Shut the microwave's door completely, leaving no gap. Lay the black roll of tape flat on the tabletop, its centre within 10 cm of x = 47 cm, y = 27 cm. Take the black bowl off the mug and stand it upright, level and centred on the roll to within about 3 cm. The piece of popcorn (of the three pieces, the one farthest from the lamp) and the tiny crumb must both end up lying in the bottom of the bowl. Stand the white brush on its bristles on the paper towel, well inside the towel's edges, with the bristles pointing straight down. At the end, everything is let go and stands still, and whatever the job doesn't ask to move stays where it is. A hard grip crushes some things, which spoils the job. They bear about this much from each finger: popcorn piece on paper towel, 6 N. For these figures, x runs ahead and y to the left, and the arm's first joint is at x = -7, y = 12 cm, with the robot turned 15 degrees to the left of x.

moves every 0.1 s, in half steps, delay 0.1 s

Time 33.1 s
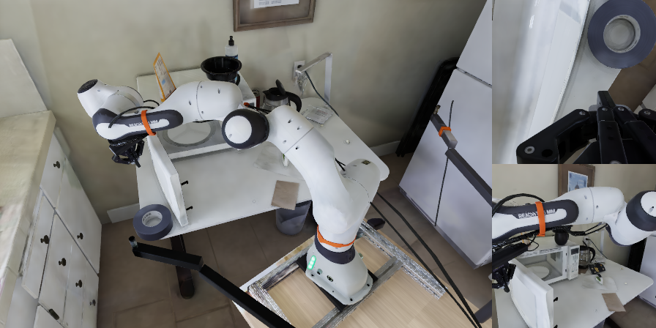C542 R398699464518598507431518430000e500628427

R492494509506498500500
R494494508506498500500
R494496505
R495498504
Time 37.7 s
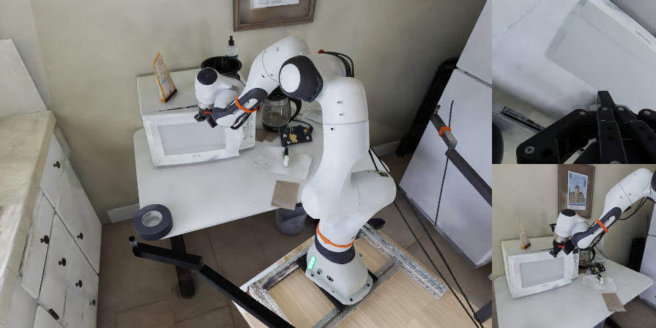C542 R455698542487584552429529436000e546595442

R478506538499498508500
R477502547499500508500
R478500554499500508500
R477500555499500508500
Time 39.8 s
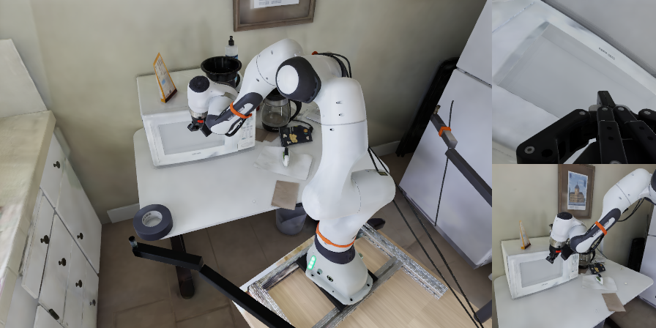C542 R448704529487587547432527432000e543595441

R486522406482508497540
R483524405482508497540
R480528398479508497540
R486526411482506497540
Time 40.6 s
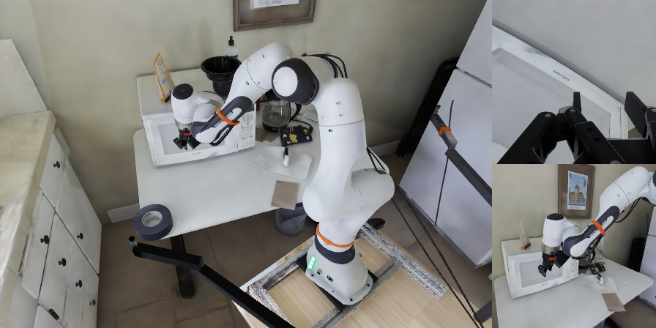C542 R438710507491593535432520429056e538595439

R474532413482508497509
R473532412479508497500
R469534407479508497500
R475528423482508497500
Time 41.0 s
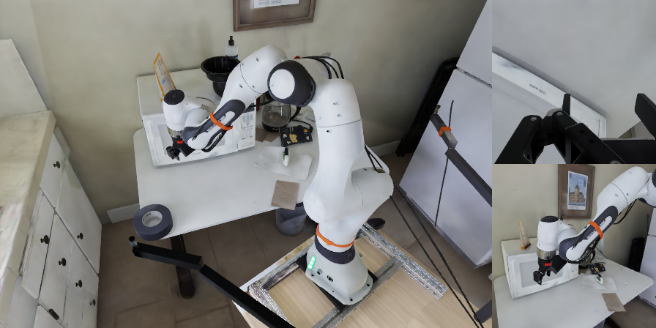C542 R434714496493596529433516428070e535597438

R471530422482508497500
R468530419479508497500
R464534407479508497500
R470528423482508497500
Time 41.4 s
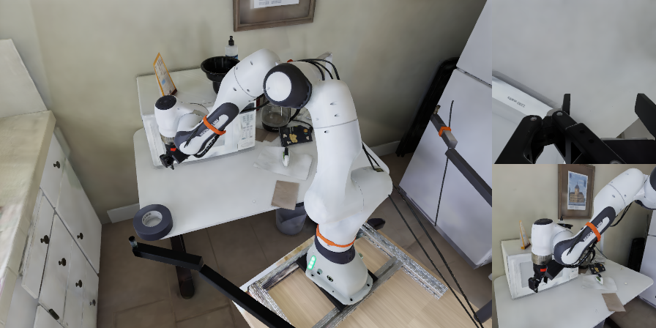C542 R429717486494597522433513427070e532599438

R468528419482508497500
R467528417479508497500
R464532407478508496500
R470526423480508496500
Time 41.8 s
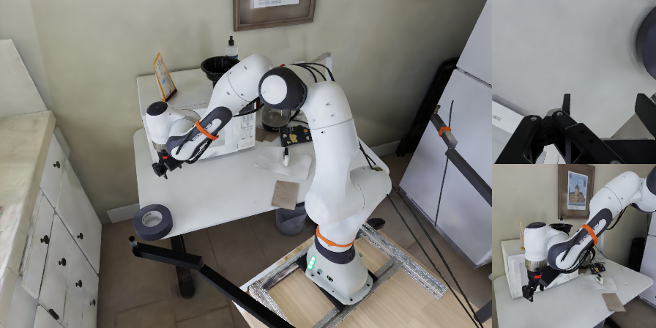C542 R424721476496599516433509427070e528602438

R468532421480508496500
R468536419479508497500
R467540414479508497500
R472534426482508497500e469526498
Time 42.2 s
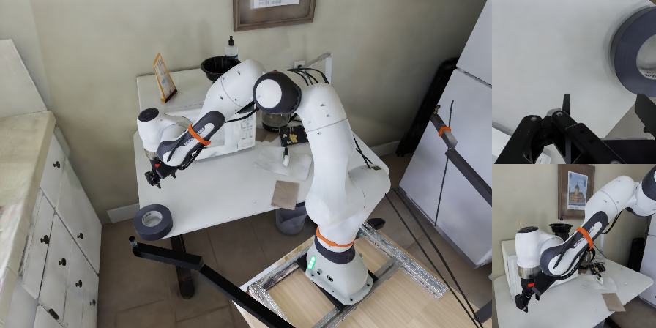C542 R418726466498600510433506426070e524605439

R480540441485508498500
R487542458487508498500
R494542468490508498500
R496540474490508498500
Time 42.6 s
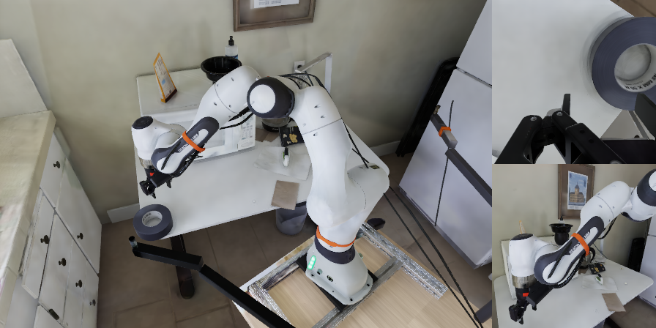C542 R415731459499600505433502426070e520610439

R496534477492508499500
R494528478493508501500
R494524481494508500500
R494520481494508500500
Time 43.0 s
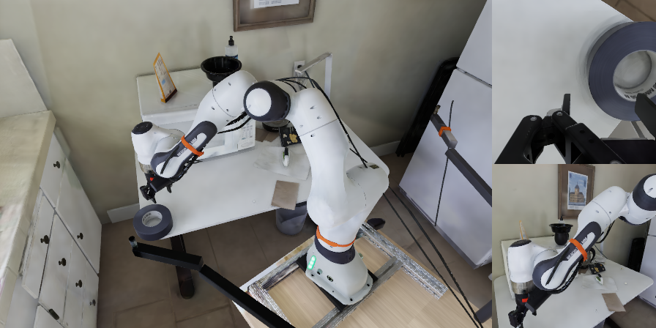C542 R415736457500600503432502426070e518613440

R494520481496508501500
R494520481496508501500
R495516483496508501500
R495510486496506501500
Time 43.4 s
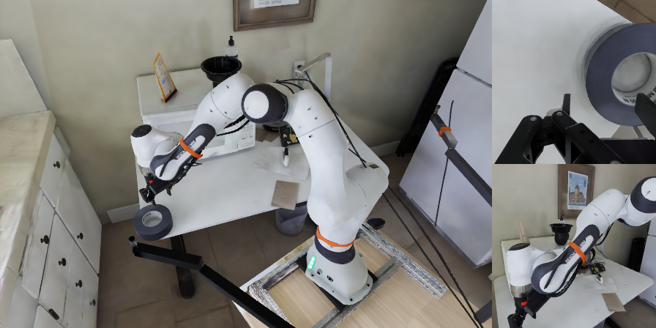C542 R414739456501600502432502427070e517615440

R498506489497506503500
R498502489497506503500
R499502490497506503500
R499502490497506503500
R501502489497506503500
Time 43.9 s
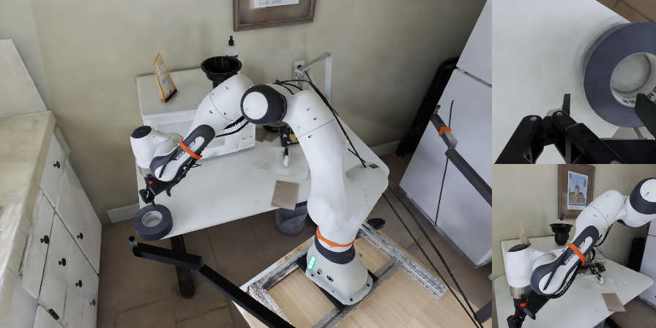C542 R414740456500600501432501427070e516615440

R502502490
R505502490
R505500493
R505498496
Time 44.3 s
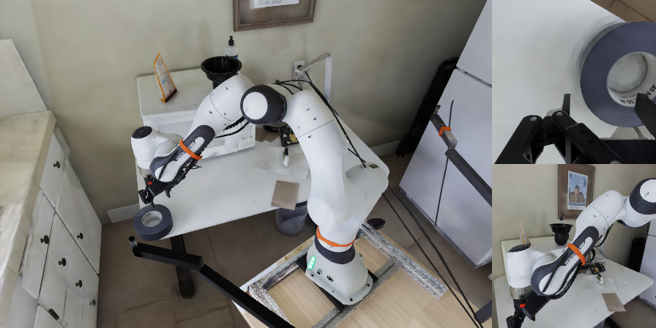C542 R413740455499600500430500429070e516615440

R504496499
R503496500
R504496502
R504496502
R504496502
R504496502
R503496500
R503496500
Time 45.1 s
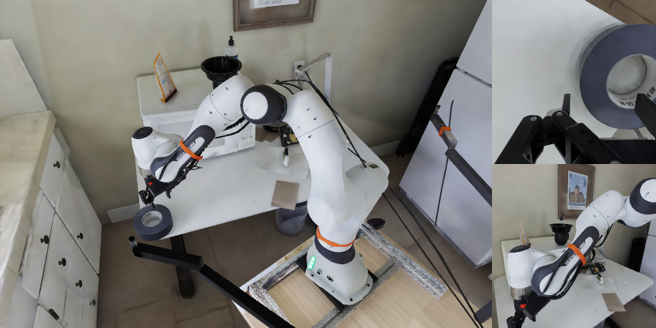C542 R414740454499600500430499429070e516615440

hold
hold
hold
hold
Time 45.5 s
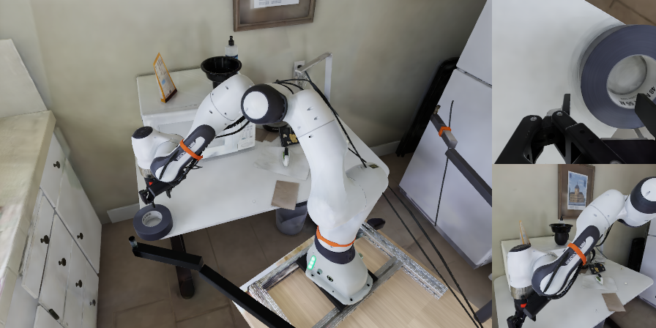C542 R414740454499600500430500429070e516615440

hold
R498522501
R498544504
R497568505
R493582504
R489582502
R484574503
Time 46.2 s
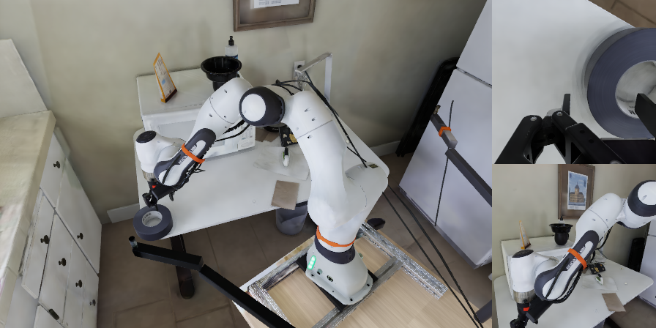C542 R416747455500600499429499429070e515617440

R478562506
R478552509
R478542509
R478538509
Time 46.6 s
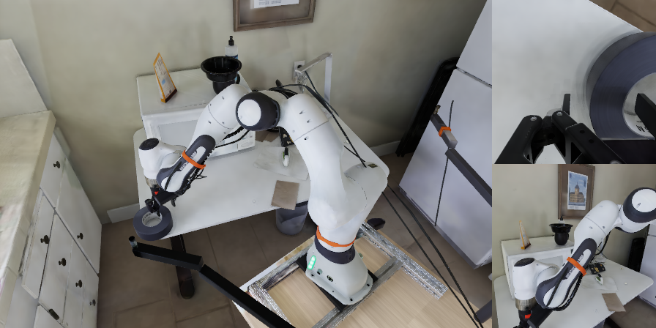C542 R416754454500600498429499429070e513621441

R480536510
R480536510
R481538509
R481538509
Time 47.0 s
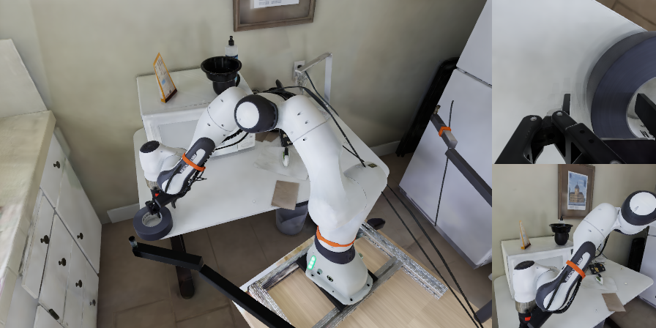C542 R416757454500600498429499429070e512624441

R480534507
R480528507
R481524509
R483520507
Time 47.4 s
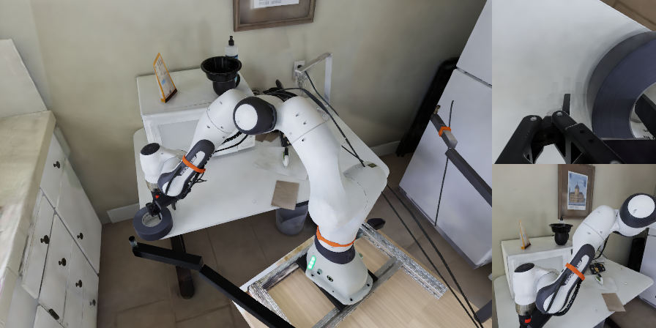C542 R416759454500600498429499429070e512625442

R483518507
R486516505
R490514504
R494508502
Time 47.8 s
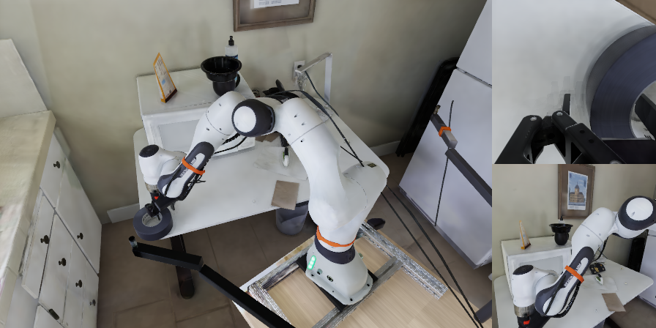C542 R414761455499600500430499429070e511627442

hold
hold
R503494500
R504494499
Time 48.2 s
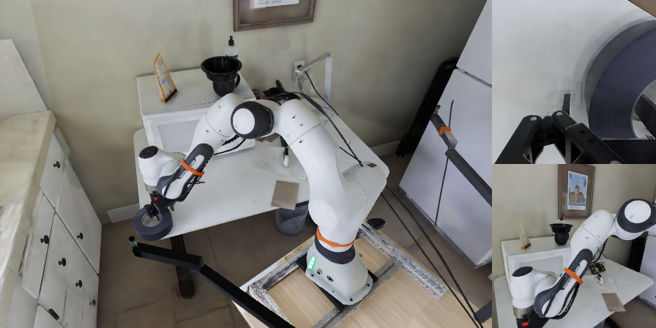C542 R413762455499600500430499429070e510629442

R506496498
R506496498
R506496498
R506496498
R505496496
R503496497
R504496499
R504496499
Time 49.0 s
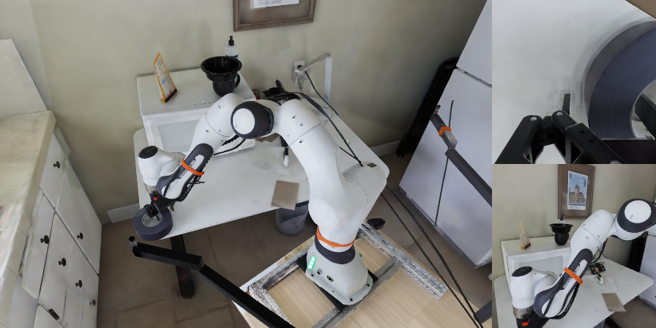C542 R413762455499600500430500429070e510629442

R503496500
R503496500
R504496499
R504498499
R504500499
hold
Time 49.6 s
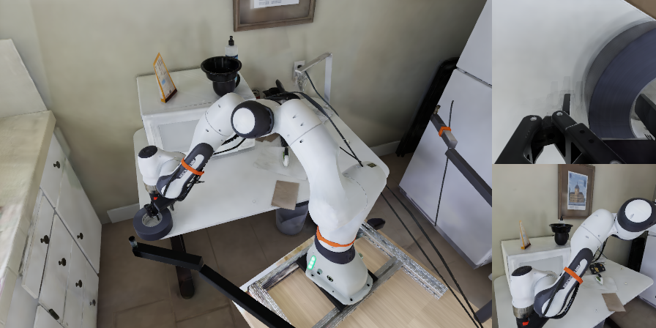C542 R413761455499600500430500429070e510629442

hold
hold
hold
hold
hold
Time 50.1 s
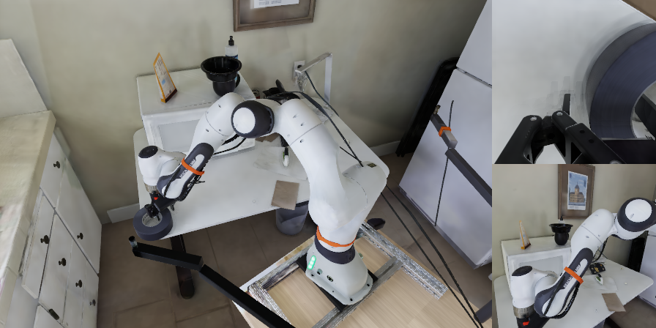C542 R414762455500600500430500429070e510628442

hold
hold
R499500498500500500460
R499500498500500500460
R499500498500500500460
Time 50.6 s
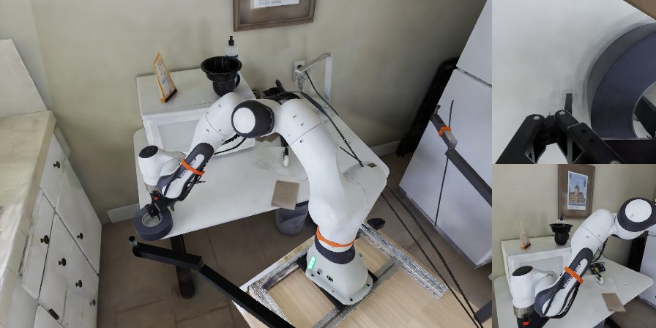C542 R414762455500600500430500429061e511628442

R499500498500500500460
R499500498500500500460
R499500498500500500460
R499500498500500500460
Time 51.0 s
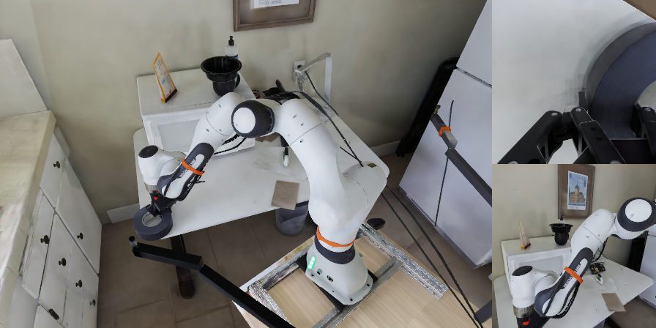C542 R414761455500600500430500429042e511628442

R499500498500500500460
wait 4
R499472498
R499446498
R515408508500504500490
R528372520500506500490
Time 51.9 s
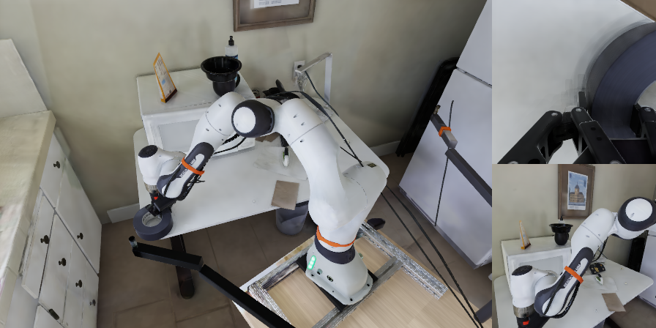C542 R414760455500600501430500429042e512626442

R550376539498512501490
R570396553498516501490
R586426558498518501490
R568454541498514501490
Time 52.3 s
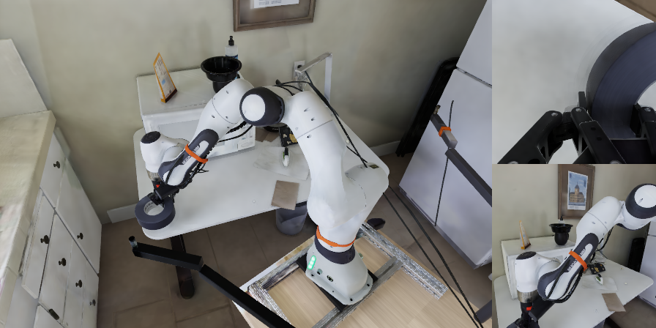C542 R420748460500600501426501432042e517618442

R564466537500516503490e544448499
R556470536500516506490
R560470544500518506490
R546468540501516507490
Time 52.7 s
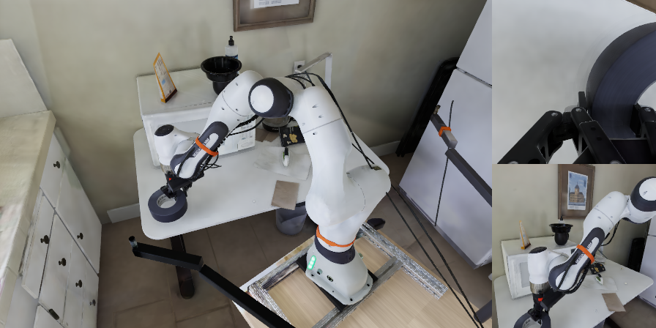C542 R432747466503600500422502438042e524612444

R549468547501516507490
R553468552501518507490
R560468556501520507490
R545468545502516506490
